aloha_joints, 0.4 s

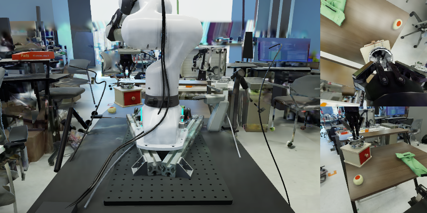R joints 14 54 8 -63 -8 117 4, 728 255 190, 0 -1 -100, -33 95 0, 18. Camera -781 -27 413, 96 4 -27, 4 -100 0
[0.251, 0.945, 0.138, -1.096, -0.140, 2.036, 0.073, 0.21]

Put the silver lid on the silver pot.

[0.250, 0.969, 0.135, -1.111, -0.144, 2.084, 0.075, 0.00]
